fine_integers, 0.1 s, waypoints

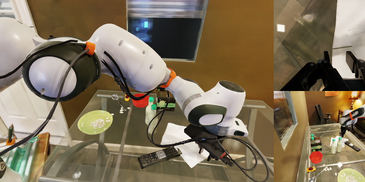R 758 -156 16, 5 2 -100, -16 99 1, 36. Camera 333 -388 546, 35 80 -50, 92 -39 1
75847,-15560,1621,-2467,30792,215,3649

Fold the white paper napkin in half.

75825,-15556,1436,-2455,30706,155,3674
